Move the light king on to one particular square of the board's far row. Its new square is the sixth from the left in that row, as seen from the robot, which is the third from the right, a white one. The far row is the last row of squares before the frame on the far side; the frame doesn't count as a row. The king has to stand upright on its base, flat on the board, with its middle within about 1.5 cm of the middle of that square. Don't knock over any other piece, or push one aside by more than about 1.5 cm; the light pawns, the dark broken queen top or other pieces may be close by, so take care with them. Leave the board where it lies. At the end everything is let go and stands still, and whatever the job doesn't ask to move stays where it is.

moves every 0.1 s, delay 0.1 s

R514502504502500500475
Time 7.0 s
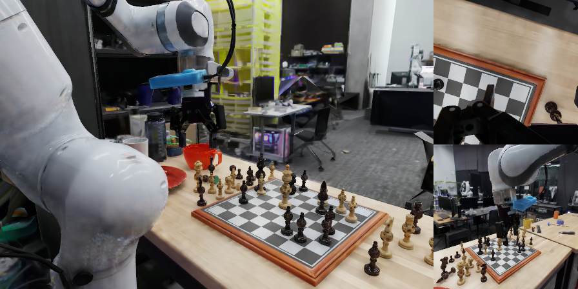C515 R489552421500598480416510553084e441458328

R527504508503500500475
R549507513505500500477
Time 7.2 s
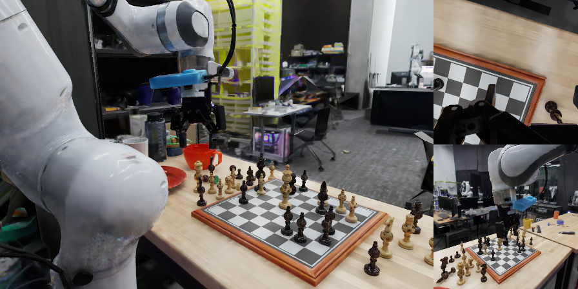C515 R490553422500598482416510553072e442458329

R566509517505499500487
R576510520505499500500
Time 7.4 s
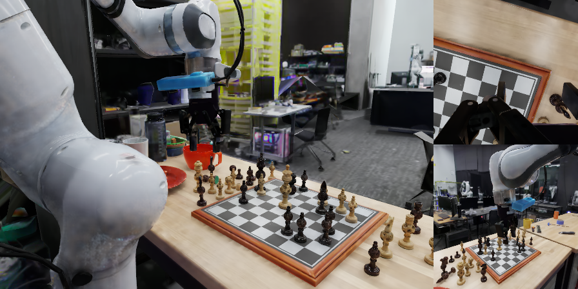C515 R498554423500599485416508554058e444457331

R579510523504498500500
R580510525504498501500
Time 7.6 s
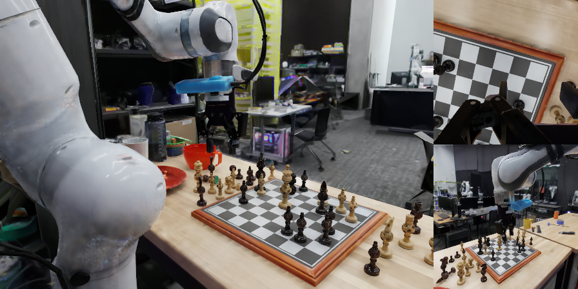C515 R509556426500599488416507555058e448456336

R580509526504498501500
R580509527504498500500
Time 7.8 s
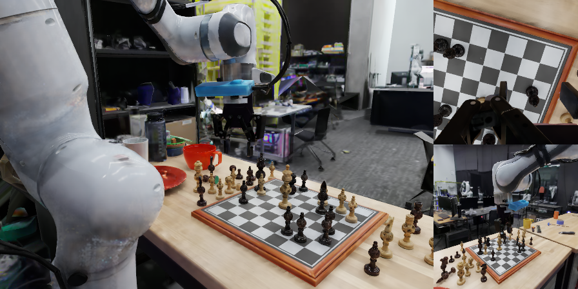C515 R520557429500600491416505555058e454456341

R580509527504498500500
R570508524504497500500
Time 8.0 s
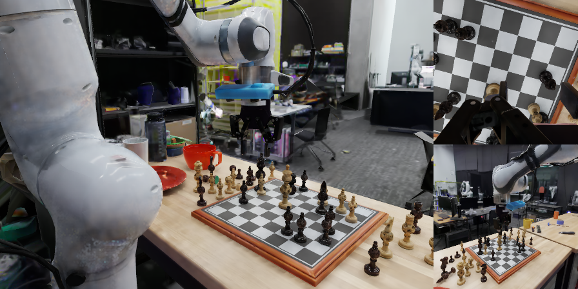C515 R531559432499600493416503555058e460456346

R560507521505497500500
R545504516505498499500
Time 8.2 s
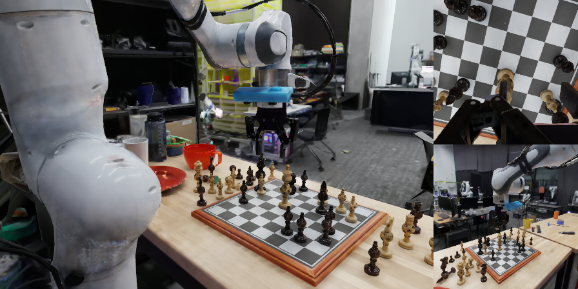C515 R540560435499600495416502554058e466457351

R532501513505498499500
R519498509504498500500
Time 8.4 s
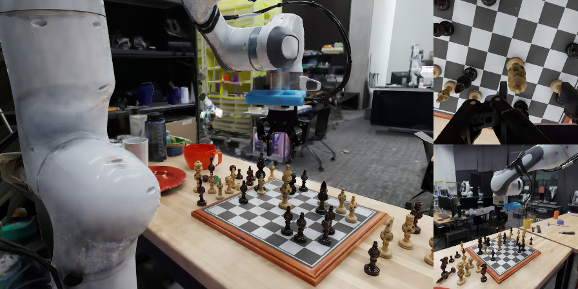C515 R545562436500600497416502554058e469457353

R511496507503498500500
R506496505503499500500
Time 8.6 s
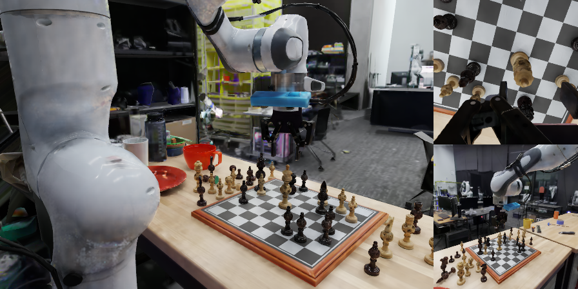C515 R547562437500600498416501554058e470457354

R505497505
R504497504
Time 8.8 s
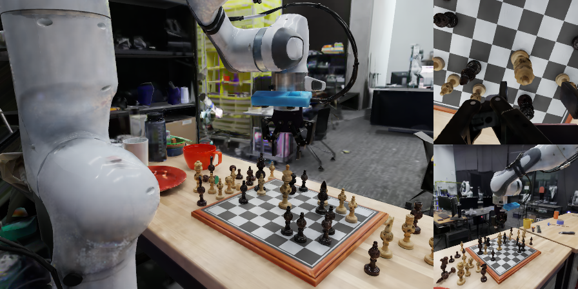C515 R547561437501600498416502554058e470458354

R504497503
R504498502
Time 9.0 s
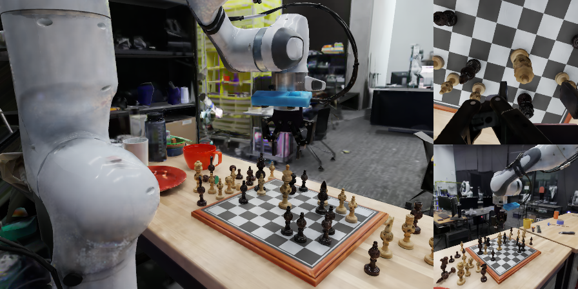C515 R547561438500600499416501554058e470458354

R503498501
R502499501
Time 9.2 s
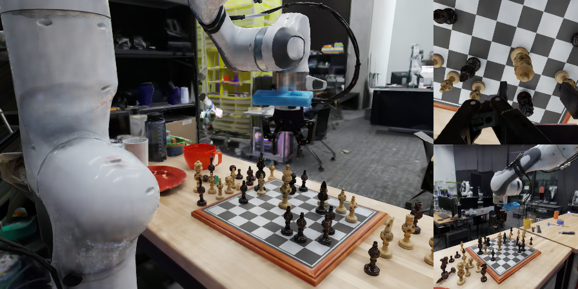C515 R548561438500600500415500553058e470458354

hold
hold
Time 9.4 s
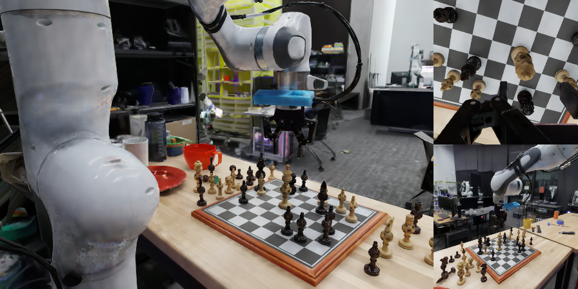C515 R548561438500600500415500553058e470458354

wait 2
R500512499
R500524498
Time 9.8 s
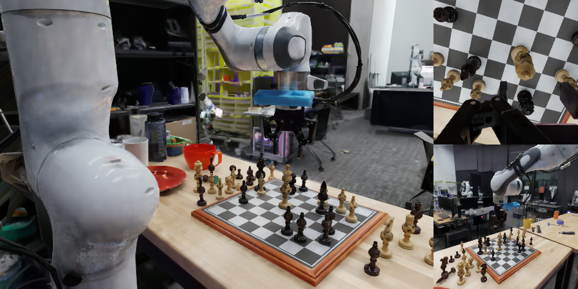C515 R548561438500600500415500553058e471458354

R499537496
R498546494
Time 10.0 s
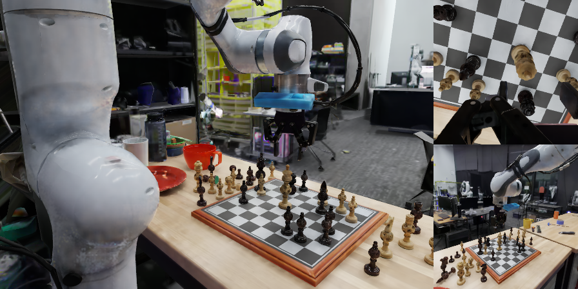C515 R549565438500600501415500553058e472458355

R498541493
R498533493
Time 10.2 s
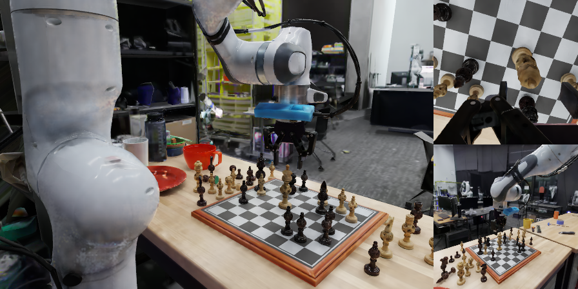C515 R549572438500600501416500553058e474459357

R498521494
R497512495
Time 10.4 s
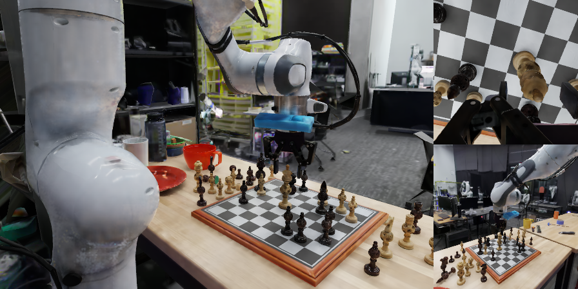C515 R549576438499600500416499554058e476460358

R497506495500499499460
R497503495499499499460
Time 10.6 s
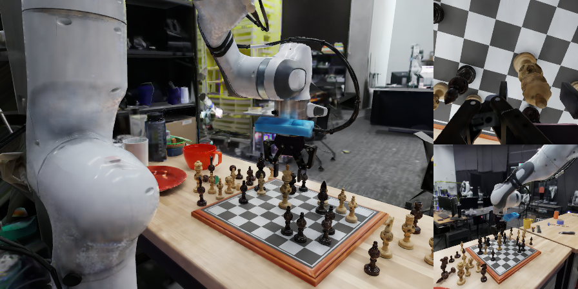C515 R549578438499600501416499554056e476460359

R497502495499499499460
R497502495499499499460
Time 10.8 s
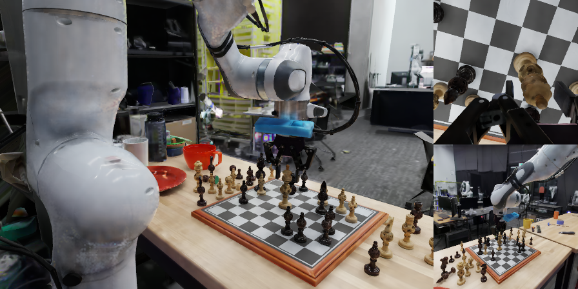C515 R549578438499600501415499553037e476460359

R497501495499499499463
R497501495499500499473
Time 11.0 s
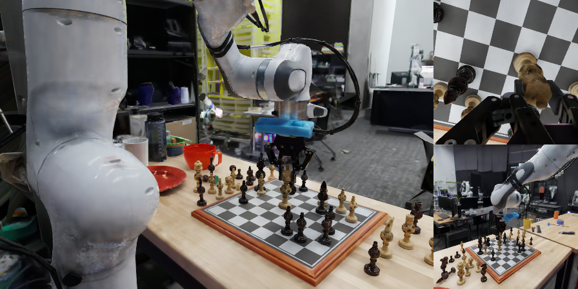C515 R549578438499600501415499553027e476460359

R497501495499500499473
R497501495499500499473
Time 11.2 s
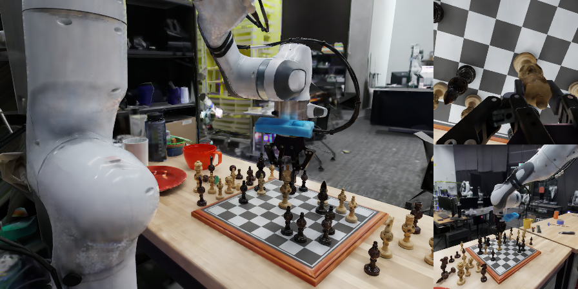C515 R549578438500600501415499553027e476460359

R497495495
R497488495
R497473496
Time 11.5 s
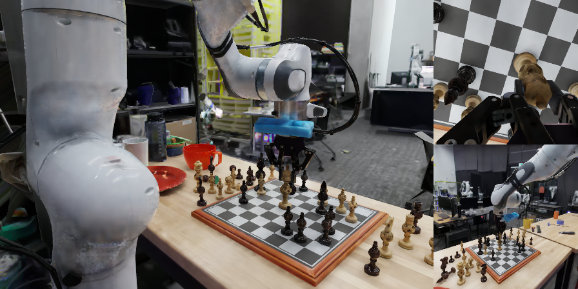C515 R549578437500600500415500553027e476460358

R498457497
R498451497
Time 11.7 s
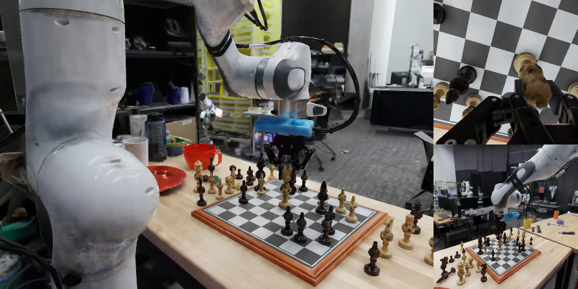C515 R548575437500600500415500553027e474459357

R498450498
R499464499
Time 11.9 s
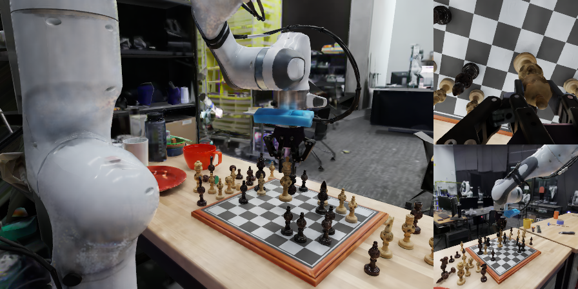C515 R548568437501600501415501553027e472458355

R499477500
R500488500
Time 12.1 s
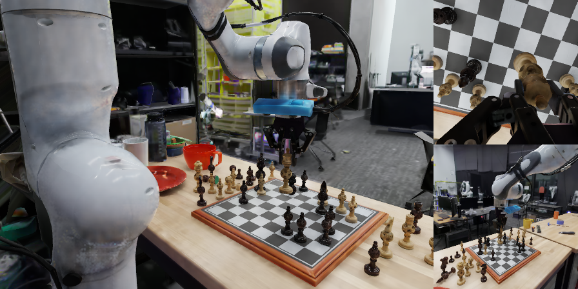C515 R548564436502600501415501553027e470458354

R500492501
R500492501
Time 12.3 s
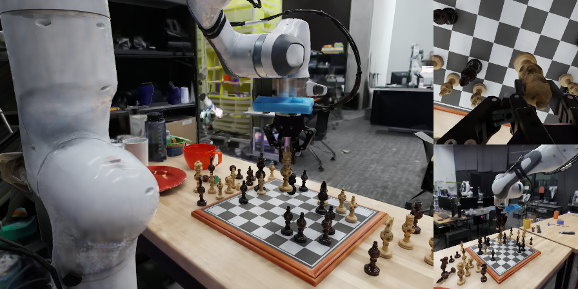C515 R548564436502600501415501553027e470457353

R500492501
R501493502
